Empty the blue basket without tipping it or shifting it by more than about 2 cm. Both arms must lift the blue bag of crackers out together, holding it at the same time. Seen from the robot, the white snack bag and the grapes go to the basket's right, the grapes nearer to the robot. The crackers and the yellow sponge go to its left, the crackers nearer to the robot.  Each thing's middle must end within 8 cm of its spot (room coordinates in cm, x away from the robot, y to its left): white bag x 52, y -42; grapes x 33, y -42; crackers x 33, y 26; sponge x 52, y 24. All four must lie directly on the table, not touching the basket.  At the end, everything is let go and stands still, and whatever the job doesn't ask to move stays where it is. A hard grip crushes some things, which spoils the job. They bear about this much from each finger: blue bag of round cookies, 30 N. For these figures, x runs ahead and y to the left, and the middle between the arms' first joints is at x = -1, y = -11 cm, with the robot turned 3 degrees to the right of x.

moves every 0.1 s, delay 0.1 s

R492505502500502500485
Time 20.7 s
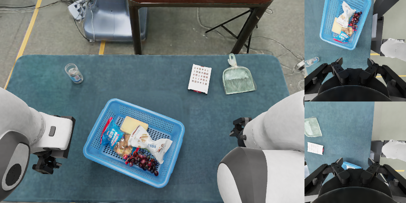C567 R559642266502600501498501400085e554557148 L434646270498600497495497400085e430557154

R483509504500503500485
R466519507500507500488
R451528510500509501500
R438537512500512501500
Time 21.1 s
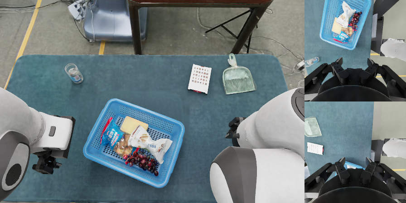C567 R554643268502600501495501400070e553556150 L434646270498600497495497400085e430557154

R432542513500513501500
R430544513500514501500
R429544514499515502500
R430545514499515502500
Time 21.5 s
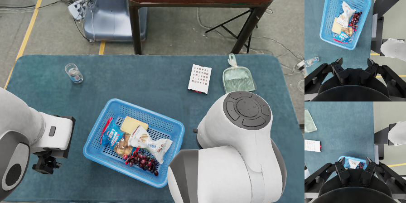C567 R535654272502600501483502401070e551553159 L434646270498600497495497400085e430557154

R431545516499516502500
R433547520499516502500
R434550522499516503500
R441550524498515503500
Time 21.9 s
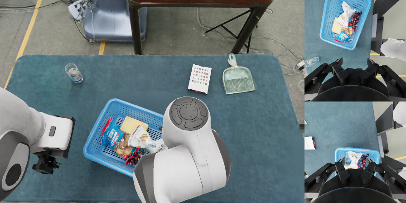C567 R516667276502600502469502405070e548550174 L434646270498600497495497400085e430557154

R448551524498514502500
R462542522498511501500
R472535520498508501500
R484521515499505501500
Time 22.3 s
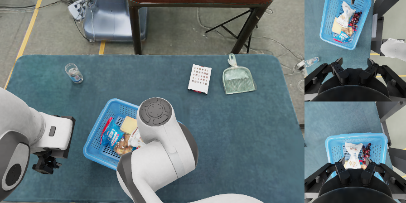C567 R501680280501600500457500409070e546550193 L434646270498600497495497400085e430557154

R492511511500503501500
R497504507
R499500504
R500500503
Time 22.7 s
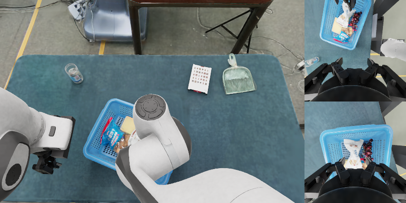C567 R498684283499600499455498411070e545552201 L434646270498600497495497400085e430557154

R500500502
hold
hold
hold
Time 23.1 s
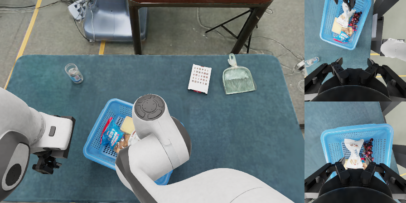C567 R498684284500600500454499411070e545552201 L434646270498600497495497400085e430557154

hold
hold
R499512503
R497522506
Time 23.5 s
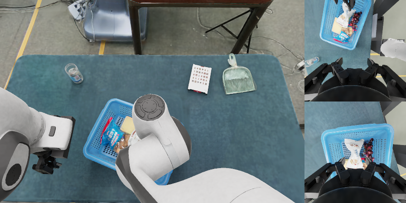C567 R498684284500600500454500411070e545552202 L434646270498600497495497400085e430557154

R497538506
R497551505
R498549502
R500544500
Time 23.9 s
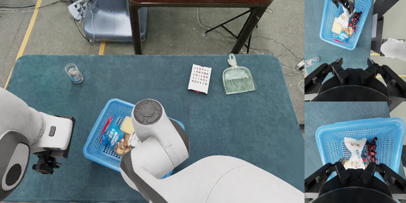C567 R498695285500600501455501411070e545555210 L434646270498600497495497400085e430557154

R500534500
R499527501
R499522501
R499520500
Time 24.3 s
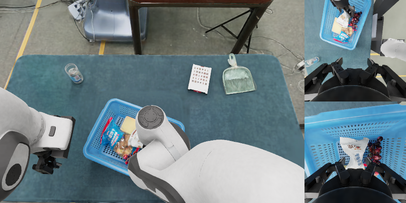C567 R498704284499600500454499411070e546558219 L434646270498600497495497400085e430557154

R499514501
R499509501
R499504502
R499502502
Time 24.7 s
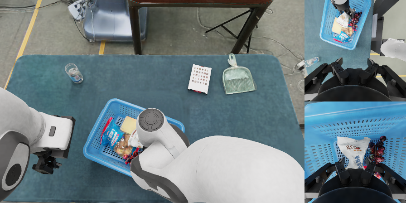C567 R498707284499600500454499411070e545560222 L434646270498600497495497400085e430557154

R499502502
R500502502
R500502501
hold
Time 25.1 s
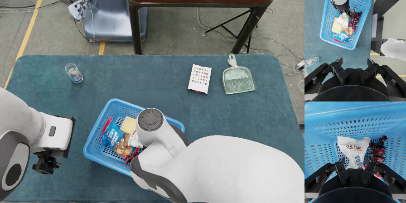C567 R498708284499600500454500411070e545560222 L434646270498600497495497400085e430557154

hold
R500499500500500499460 L500500500500500500460
R500498500500500499460 L500500500500500500460
R500497500500500499460 L500500500500500500460
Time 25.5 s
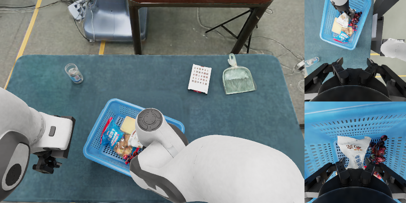C567 R498708285500600500454500411063e544561223 L434646270498600497495497400077e430557154

R501496499500500500460 L500500500500500500460
R502497499499500500460 L500500500500500500460
R502497499499500500460 L500500500500500500460
R503486497499500500460 L500500500500500500460
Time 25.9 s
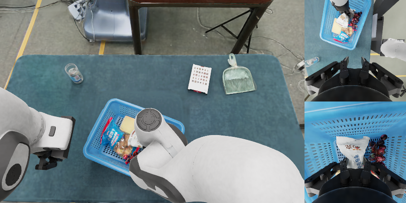C567 R497708285500600500454500411049e544560222 L434646270498600497495497400034e430557154

R504476496499500500460 L500500500500500500466
R505457495 L500500500500500500475
R507440494 L500500500500500500484
R509421493 L500500500500500500494
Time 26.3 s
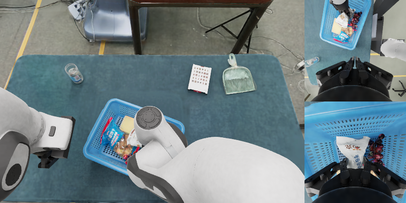C567 R497703285499600500453499412049e544559218 L434646270498600497495497400004e430557154

R512410492
R520415495
R529425497
R545447504
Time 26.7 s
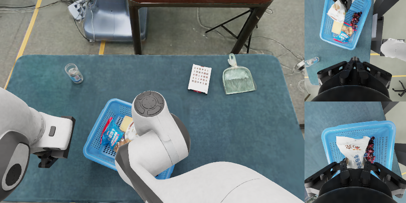C567 R498681286499600500453500412049e546552202 L434646270498600497495497400001e430557154

R558465510
R572482518
R580493522
R583499525 L504504506501501500499
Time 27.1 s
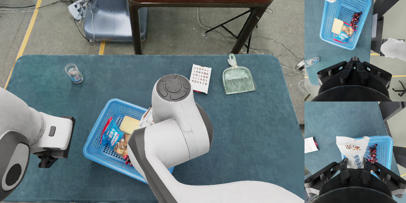C567 R514670291500600502453502412049e548550192 L434646270498600497495497400001e430557154

R583500526 L507508512502502499499
R581501528 L515517524504505499499
R580501530498497500490 L523525533505507498499
R578503532498497500490 L530535542505510498499
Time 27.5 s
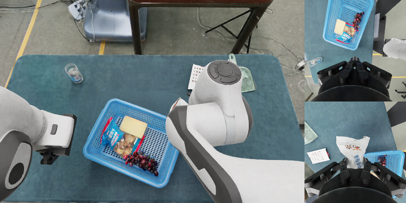C567 R540670300500600502452501412049e552550195 L436646274498600502493502400001e429556156

R577505532498497500490 L535541548506512497499
R566515529498497500490 L537544552506512497499
R557524525498497500490 L537545553506512496499
R539543519498497500490 L536546554506512496499
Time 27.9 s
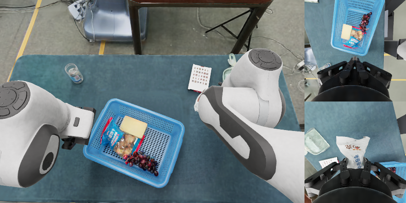C567 R563672309500600501452501412049e557552204 L445656287500599511483511402001e429552169

R526559515499497501490 L536546555506513496499
R513572510499497501490 L535548554506513497499
R506579506499497501490 L535551553506513497499
R503569504 L533550548506511497499
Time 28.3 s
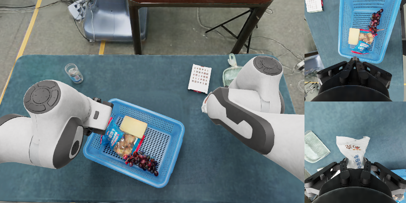C567 R572691312500600500453500412049e562558218 L456669302506598520471521407001e432550190

R502556503 L530548544505510497499
R502538504 L523540534504508498499
R502525505 L518531527503507499499
R501512505 L511520518502505499499
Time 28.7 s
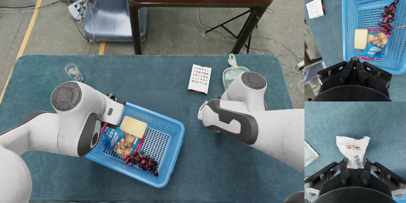C567 R572707312500600499454499411049e564564228 L462680312509596525464526410001e435551206

R501504505 L507511512501503499499
R500500504 L505506508
R500498503 L504504505
R500498502 L504504504
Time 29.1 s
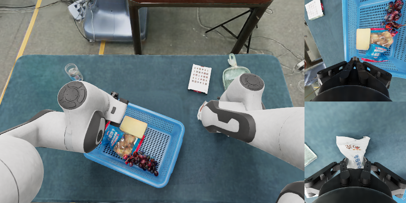C567 R572708313500600499454499411049e565565230 L463682314510596525463527411001e436553211

L503504503
L503505503
L502504503
L502503502
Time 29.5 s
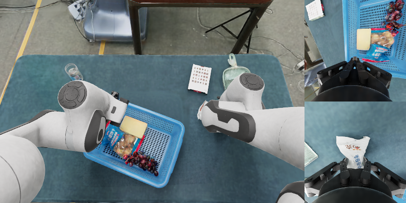C567 R572708313500600500454500411049e565565230 L464683315511596525462528412001e437553212

hold
hold
hold
hold
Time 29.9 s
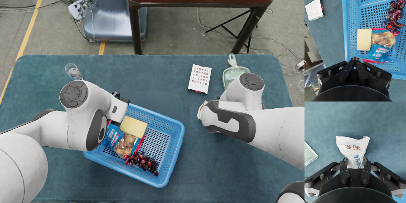C567 R572708313500600500454500411049e565565230 L465683315511596525462527412001e437553213

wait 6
R500499499500500500532 L500509501
R500499499500500500532 L500519504500499500499
R500499499500500500532 L499536504
R500499499500500500525 L499552503499498500499
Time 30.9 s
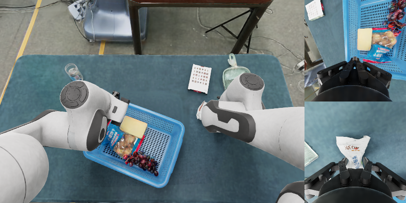C567 R572708313500600500454500411064e565565230 L464686316511596526463528412001e438555216

R500490499500500500516 L499557501
R500480499500500500508 L500556499
R500464498 L500545500
R499451496 L500534502
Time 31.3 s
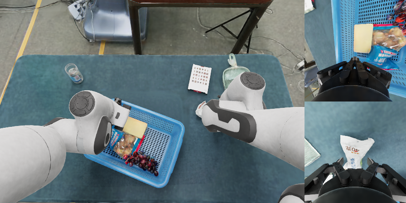C567 R572705314500600501454501411080e564564228 L464699314510596525464527411001e439559225

R498439494 L500526503
R497433493 L499521503
R495442493 L499515503
R495453493498500502500 L499510503
